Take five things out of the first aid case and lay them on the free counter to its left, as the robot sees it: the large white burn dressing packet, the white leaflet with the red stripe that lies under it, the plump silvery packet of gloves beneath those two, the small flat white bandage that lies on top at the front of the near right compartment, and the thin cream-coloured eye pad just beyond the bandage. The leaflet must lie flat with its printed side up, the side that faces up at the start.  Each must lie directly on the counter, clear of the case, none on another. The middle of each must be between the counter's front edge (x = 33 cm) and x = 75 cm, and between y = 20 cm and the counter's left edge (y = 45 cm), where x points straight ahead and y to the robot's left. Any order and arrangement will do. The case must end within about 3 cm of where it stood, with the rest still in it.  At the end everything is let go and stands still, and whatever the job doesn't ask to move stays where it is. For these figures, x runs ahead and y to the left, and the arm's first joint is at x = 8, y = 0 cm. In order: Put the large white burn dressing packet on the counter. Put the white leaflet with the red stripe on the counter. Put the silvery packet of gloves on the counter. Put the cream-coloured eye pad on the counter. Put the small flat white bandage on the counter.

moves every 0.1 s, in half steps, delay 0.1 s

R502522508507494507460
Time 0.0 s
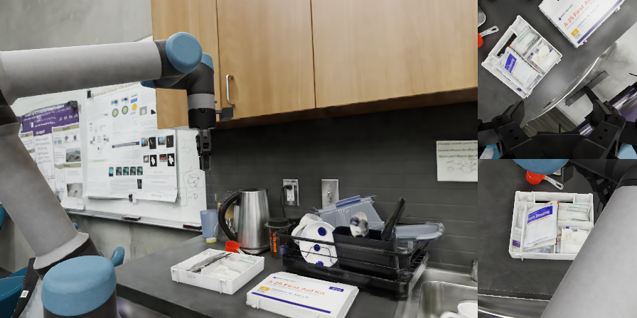C501 R476509451500600500520500402085

R503544514515486514460
R507586527530472528460
R509612536539464536460
R511640544547456545467
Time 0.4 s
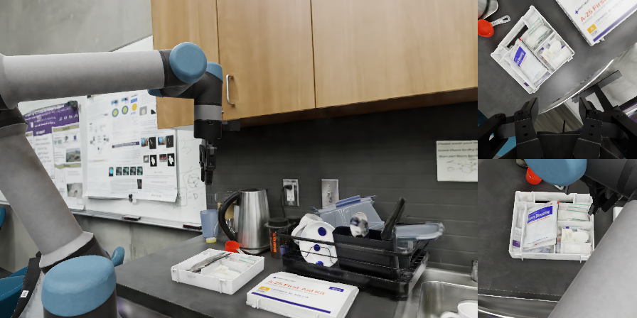C501 R477519454489599511531514406046

R511646544551454547476
R512650545551452550491
R511650544551452550500
R510642541549454546500
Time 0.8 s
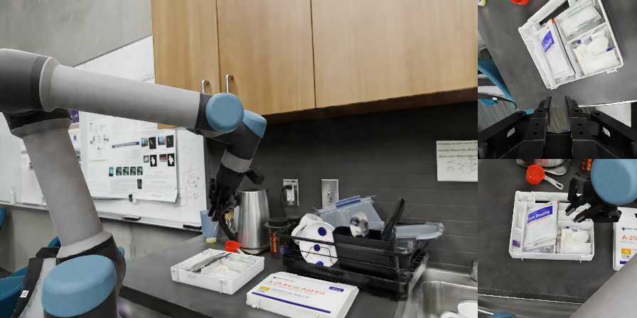C501 R479545463454583532546553429018

R508632537546458544500
R505598526534470533500
R503570518523478524500
R500532507510490511500
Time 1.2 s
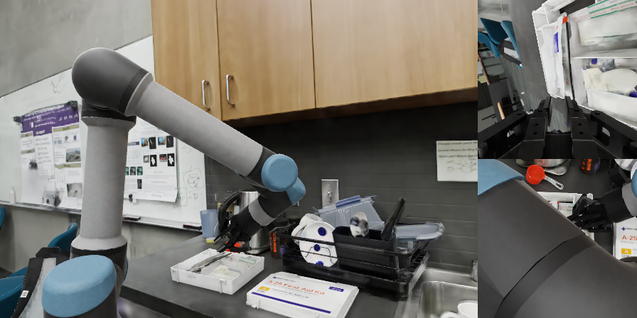C501 R481566469428559537544579457018

R500514504503496507500
hold
hold
hold
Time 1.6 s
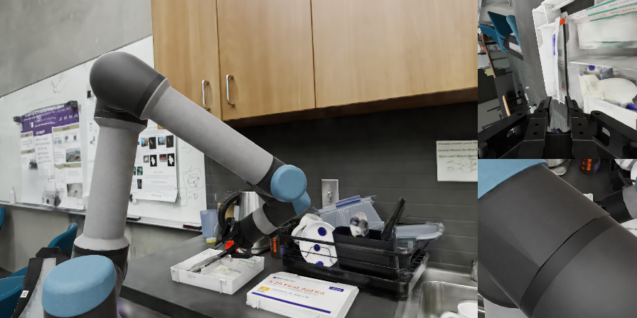C501 R482569470425556536542582461018

hold
R488506504
R479510508
R471516513
R470520515
R472516516
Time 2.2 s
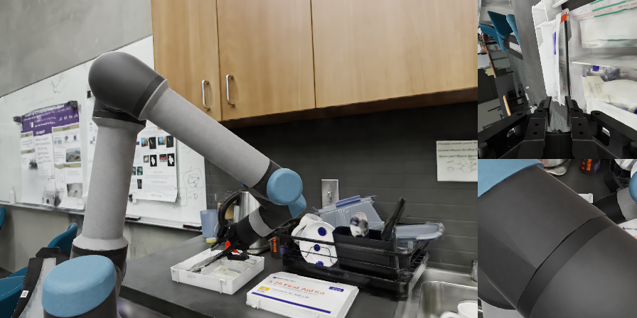C501 R478571472425555536542582461018

R474512515
R478506513
R479504511
R484500507
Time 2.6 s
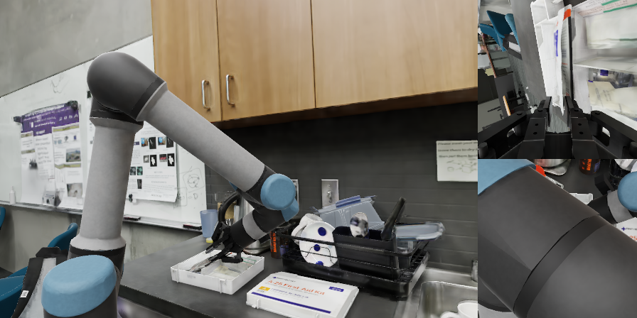C501 R474573474425555536541582461018

R490500505
R497500501501498498482
R498498499501498498482
R501498498500500500484
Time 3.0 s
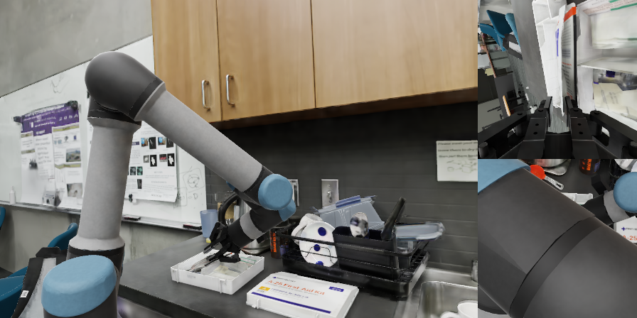C501 R473573475425555536542582461010

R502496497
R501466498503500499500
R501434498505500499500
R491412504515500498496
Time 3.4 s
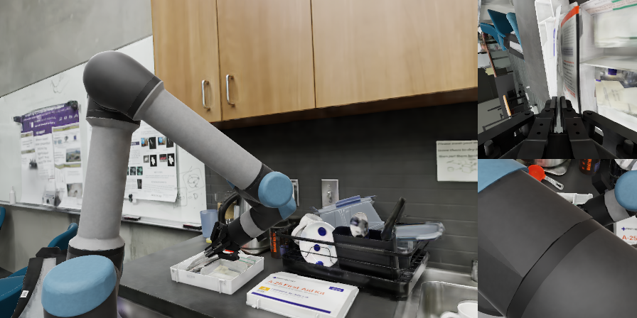C501 R473570475425555536542583462004

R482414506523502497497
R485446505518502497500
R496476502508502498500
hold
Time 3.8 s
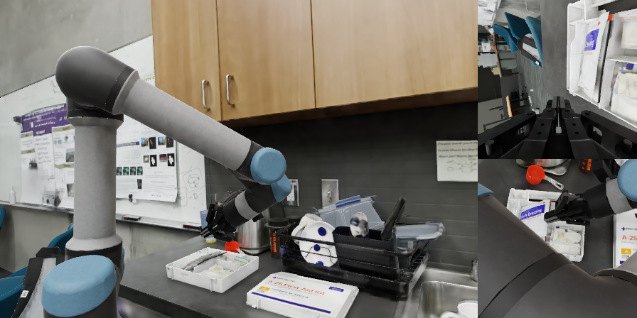C501 R470557476426552542543585471001

R500500500
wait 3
R510526495493504500517
R521550489485508502517
R527566486482510503516
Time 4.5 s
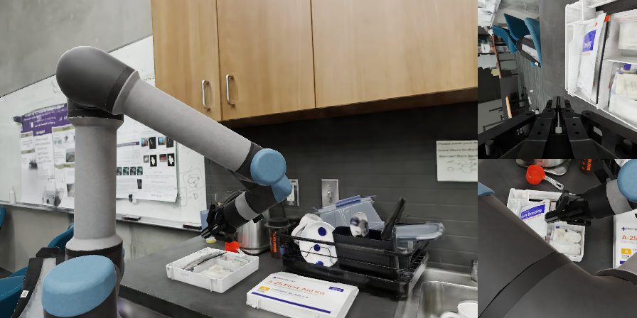C501 R471559475426553542542585468008

R527562486482508503500
R515540491489504503500
R506518494
hold
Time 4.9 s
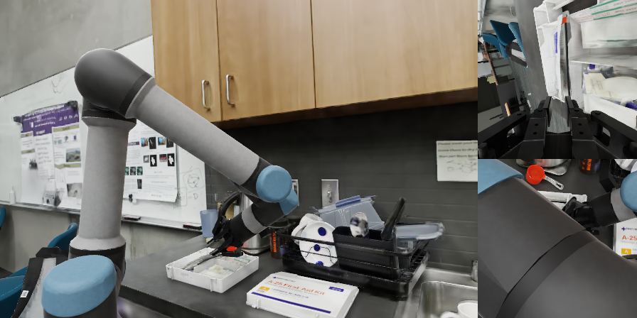C501 R475568473427556540540582459018

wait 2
R493510503
R488518509
R479522515
R475522518
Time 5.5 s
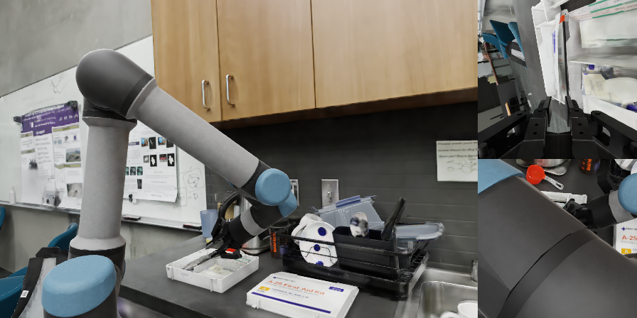C501 R474570474427555540539582458018

R472518518
R473512517
R476506516
R480504514
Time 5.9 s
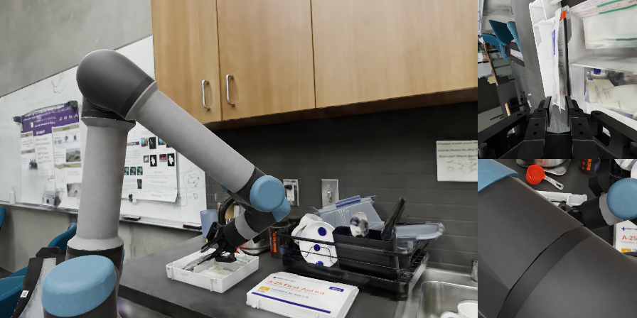C501 R470573477427555540539582458018

R487502511
R490500508
R492500505
R495500504
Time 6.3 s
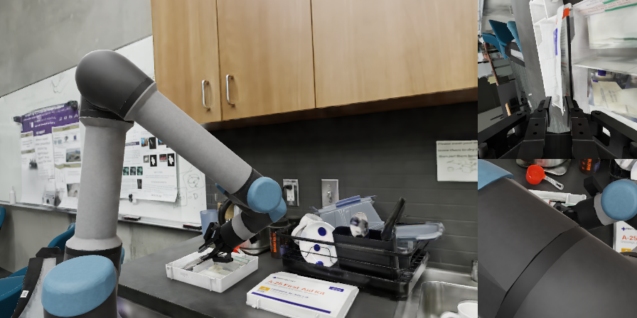C501 R468574478427555540539582458018

R497498501
hold
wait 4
R499498502501500498482
R499496502501500498482
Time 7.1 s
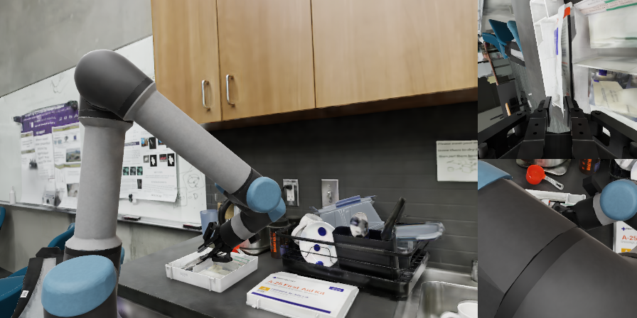C501 R467574479427555540539582458017

R499496502500500500484
R497496501
R497466501503502499500
R497434501505502499500
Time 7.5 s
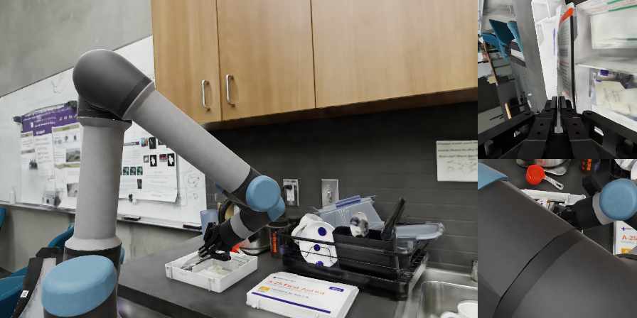C501 R467572479427555541539582459004

R489414507515502498496
R483414513523502497496
R487446511518502497496
R498478503508502498496
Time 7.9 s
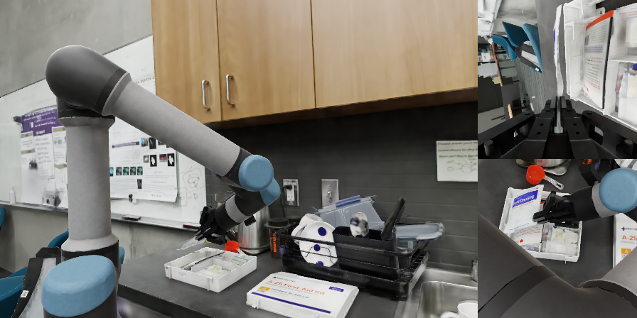C501 R464559480428552546540585466004

R503500499
hold
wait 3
R476506504
R451510507499500497496
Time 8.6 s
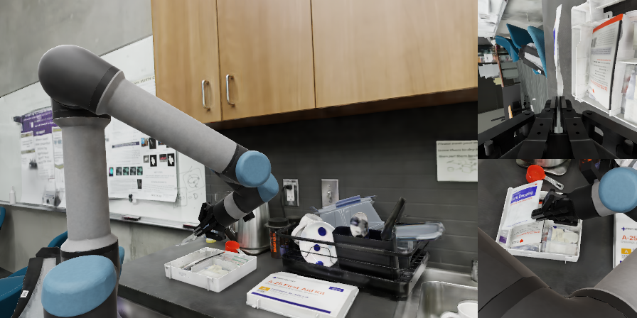C501 R464557481429552548540586468004

R406516515497500493496
R380520520496502491496
R359522524496502491496
R357524523498502492496
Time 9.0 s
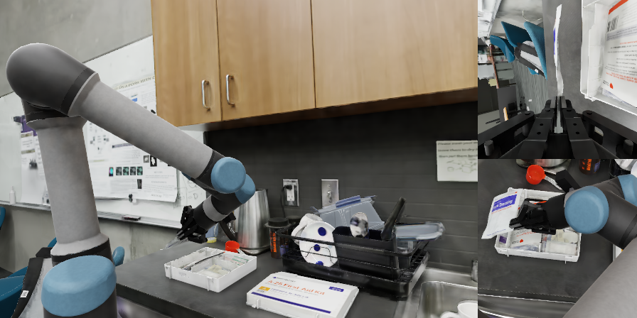C501 R447560483432555548544583466004

R357524523497500493496
R356526525497502493496
R368532527497502493496
R379538529499502495496
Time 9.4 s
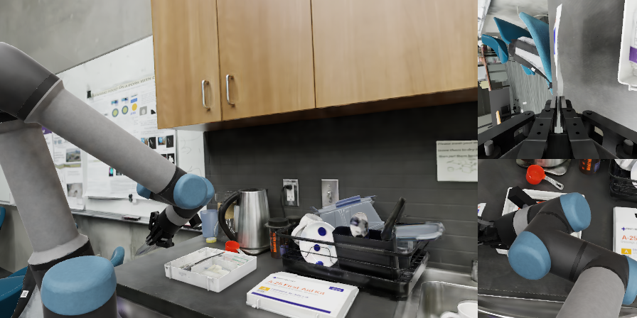C501 R421565488435559547547581464004

R404544530
R418546530499500497496
R437550530
R447550529
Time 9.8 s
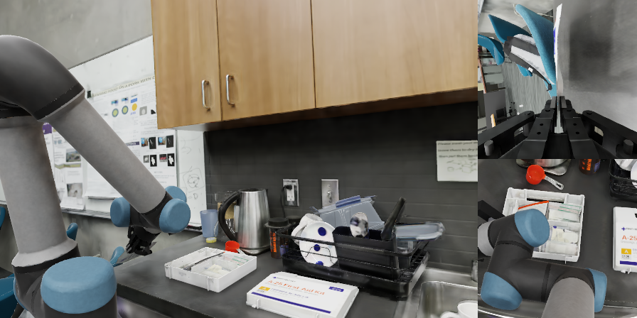C501 R404573494437561548549579463004

R464530520496498500524
R477506511495498497524
R499512497489498487524
R513534489484500476511
